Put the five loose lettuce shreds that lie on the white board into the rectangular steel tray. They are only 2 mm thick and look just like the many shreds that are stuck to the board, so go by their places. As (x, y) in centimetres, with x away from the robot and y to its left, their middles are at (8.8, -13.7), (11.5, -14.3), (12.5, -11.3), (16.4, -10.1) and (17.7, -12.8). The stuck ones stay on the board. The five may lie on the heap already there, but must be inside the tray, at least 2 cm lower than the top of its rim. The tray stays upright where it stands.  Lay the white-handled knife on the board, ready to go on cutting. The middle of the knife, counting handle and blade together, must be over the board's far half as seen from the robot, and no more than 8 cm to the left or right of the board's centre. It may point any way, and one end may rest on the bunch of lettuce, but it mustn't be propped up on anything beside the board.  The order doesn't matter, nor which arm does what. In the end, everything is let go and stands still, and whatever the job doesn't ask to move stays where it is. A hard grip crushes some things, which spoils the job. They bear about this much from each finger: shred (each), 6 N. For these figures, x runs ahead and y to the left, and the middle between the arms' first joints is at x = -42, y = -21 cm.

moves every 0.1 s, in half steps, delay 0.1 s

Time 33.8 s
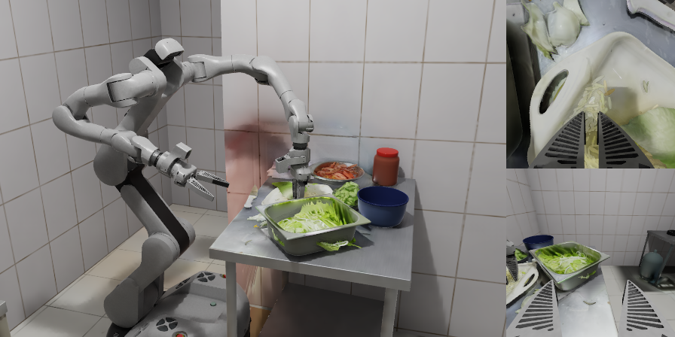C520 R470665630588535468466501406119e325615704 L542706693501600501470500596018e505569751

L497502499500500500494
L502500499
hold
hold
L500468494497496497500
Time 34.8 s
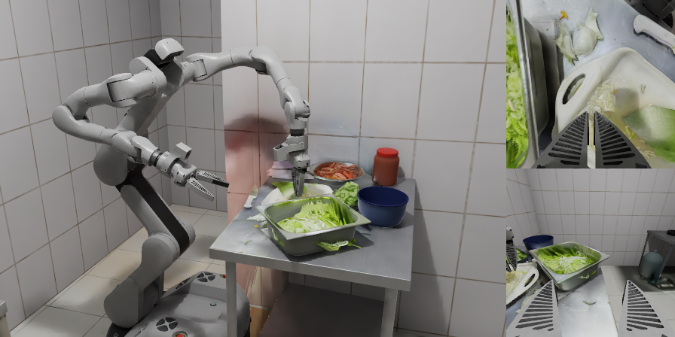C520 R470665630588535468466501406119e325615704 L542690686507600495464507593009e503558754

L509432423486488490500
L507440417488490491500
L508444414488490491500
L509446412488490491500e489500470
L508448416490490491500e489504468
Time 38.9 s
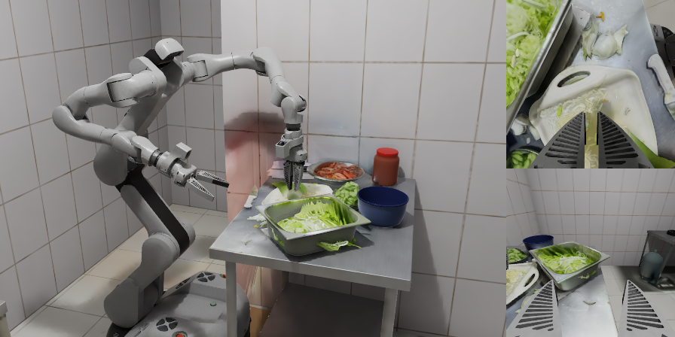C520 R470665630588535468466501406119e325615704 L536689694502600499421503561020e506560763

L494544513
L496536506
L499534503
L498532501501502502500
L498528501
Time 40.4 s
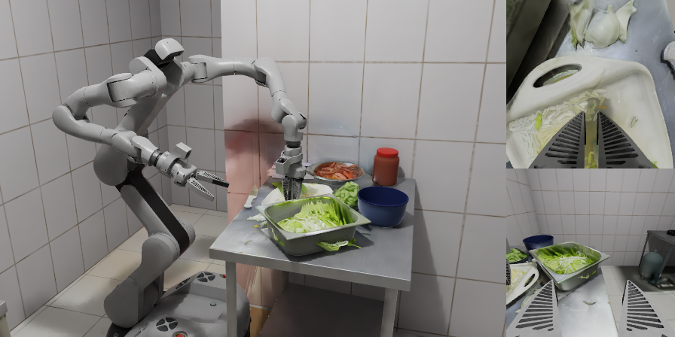C520 R470665630588535468466501406119e325615704 L535705697500600501421499561020e507571760

L500504500
hold
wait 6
L500502500500502500488
L500502500500502500488
L501502497500502500495
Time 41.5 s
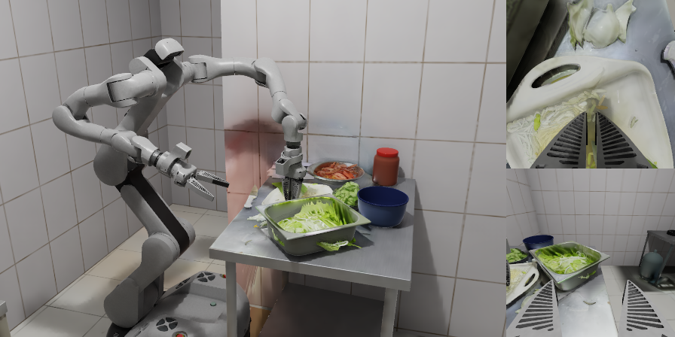C520 R470665630588535468466501406119e325615704 L535706697500600501421499561010e507571760

hold
hold
hold
L499468492497508497500
L502434482495514491500
L509410461492518488500
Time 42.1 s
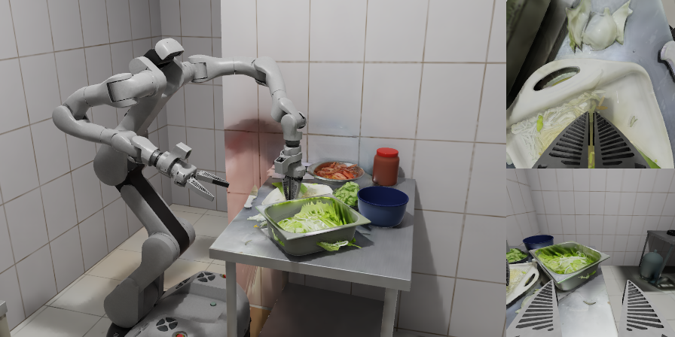C520 R470665630588535468466501406119e325615704 L535703696501600500423501564006e507569760

L514404444490520489500
L513412428491522486500
L513422417490522484500
L510430407491520486500e489482470
L511436405492516488500e488488462
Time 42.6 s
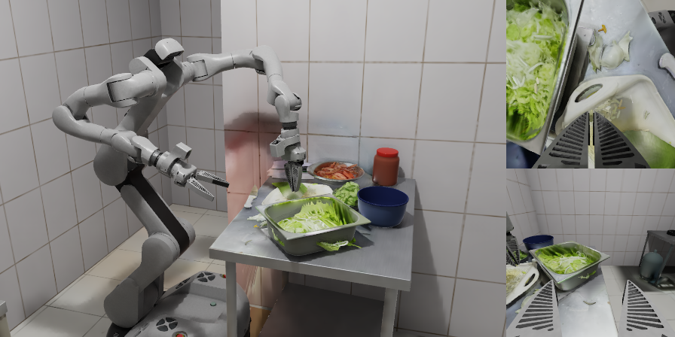C520 R470665630588535468466501406119e325615704 L538682679512599491437515576006e505558759

L508444408494516489500
L510442407494516489500
L510440407494516489500
L509444412494516489500
L504466446495510493500
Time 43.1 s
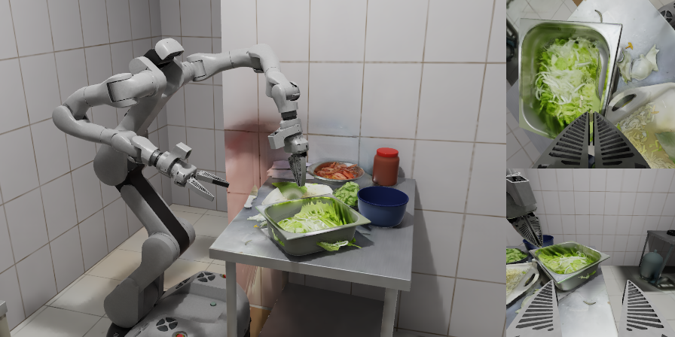C520 R470665630588535468466501406119e325615704 L541668657520596482450525582006e501555749

L500486481
L501494496
L501494497
L501496497
hold
hold
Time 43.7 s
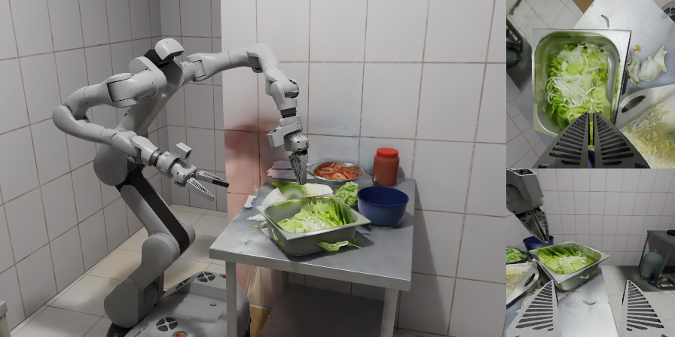C520 R470665630588535468466501406119e324615703 L541665652521596481452527584006e499554746

hold
R506500517499492504460 L505526490
R510502535498486507460 L508554480
R511500530499488504460 L501556485
R511500530498486507481 L499560485
R513500538499482509491 L505568483
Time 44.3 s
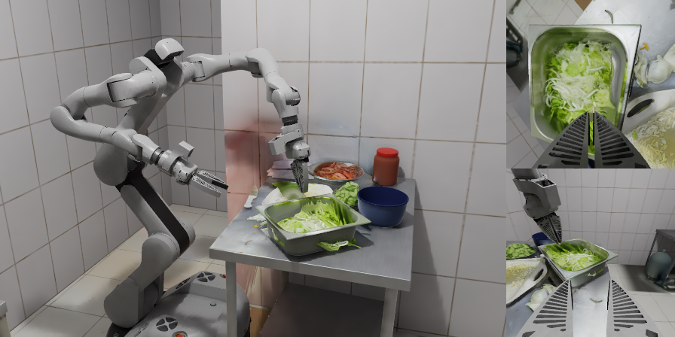C520 R471665636589538475473499404060e323615700 L543672649522596480453528583006e499560742

R513498538498484507500 L501570485
R515498543499482509500 L500570487
R519500553498476511500 L500576489
R522498556498474511500 L496554495501500502524
R521496558498474511500 L492526501501500502524
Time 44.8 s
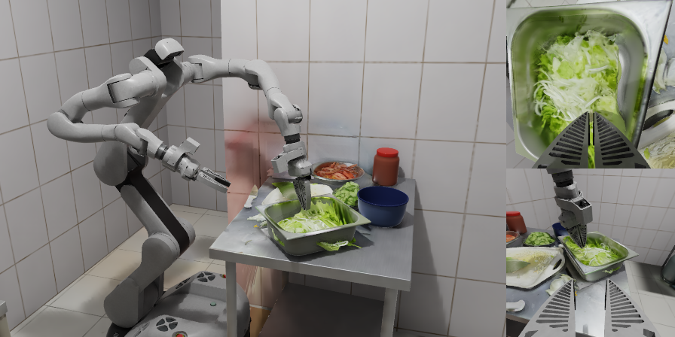C520 R474666645588545488488497401055e322620692 L545687645522595480453528583006e498569735

R521494560498476511500 L496510501502500499513
R523496560500476511500 L499506503
R522494556499476509500 L500478513
R519494542496480508500e542536326 L502448525
R513498538494482508500e554534364 L504438524
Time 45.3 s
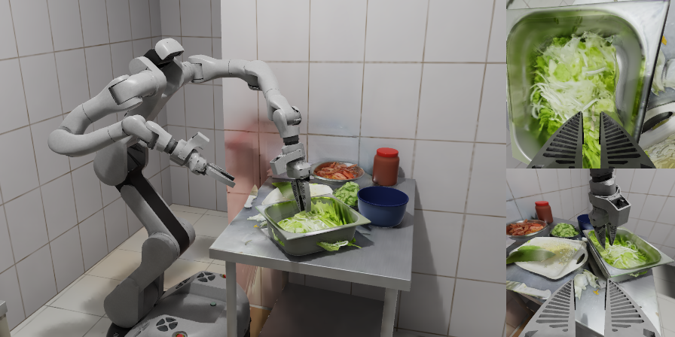C520 R478666661583555507510497401055e330635668 L544687646522596481453528584028e498569736

R514500533494482508500 L507444538e520464550
R516498533496482508500 L505450551e522466562
R519492529496484506500e598554442 L511452562
R520492527496484506500e601544439 L513462566501492502500
R521498522494484506500 L511472573501484504500
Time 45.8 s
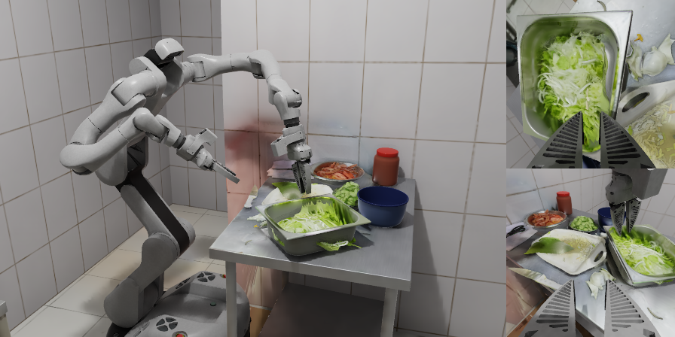C520 R480667672576562520526498404055e349645646 L545673656522596481453528584028e502560749

R520496520495486504500 L508480571501482504500
R517500519496484506500 L509486573501486504500
R515504524496482508500e568470412 L508492578503488503500
R518502515496486506500e555458415 L506494570503488501500
R517502517496484506500 L505494568501488502500
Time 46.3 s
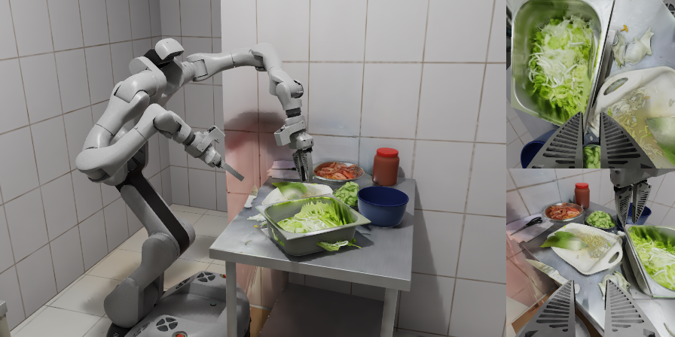C520 R483668680568567529541499409055e368644627 L547669673522596484443526578028e504554762

R512506523496482508500 L507494574501488502500
R515500514496486506500e548442432 L508496563501490502500
R518500515496486506500e549428428 L505496562501490502500
R514506521497482510500 L506496572501490504500
R516498509498486505500 L506496557501492504500
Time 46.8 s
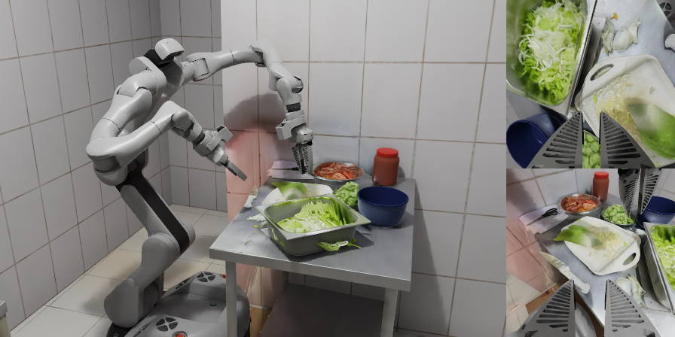C520 R484671687557573538554502416055e381633611 L549667689522597487437525574028e504552775

R522498513494484502500e556458465 L503494556501492502500
R514512529491480503500e574466474 L501496568501490502500
R531492504490490495500 L503496550501492502500
R532494508490486497500 L505494549501492502500
R516514526491478503500e577502507 L504496564503490503500
